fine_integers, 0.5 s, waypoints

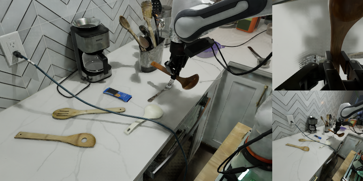R 403 -16 118, 0 0 -100, 7 100 0, 19. Camera 2 641 614, 55 -57 -61, -72 -70 1
40272,-1608,11817,1068,31393,11,1908

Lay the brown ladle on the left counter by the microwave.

39327,21633,12105,-4062,31083,68,4
